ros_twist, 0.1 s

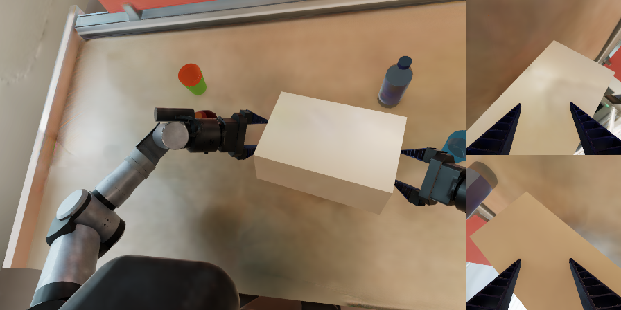R 400 -361 133, 51 62 -59, -84 24 -48, 71. L 491 -28 131, 26 -75 -61, 78 -22 59, 72. Camera 159 -167 993, 29 25 -92, 7 -97 -24

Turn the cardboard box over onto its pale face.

right_twist: {linear: {x: -0.023, y: 0.040, z: 0.023}, angular: {x: 0.10, y: 0.09, z: 0.07}}
right_gripper: {position: 0.070}
left_twist: {linear: {x: -0.040, y: 0.045, z: 0.017}, angular: {x: -0.04, y: 0.12, z: -0.02}}
left_gripper: {position: 0.071}
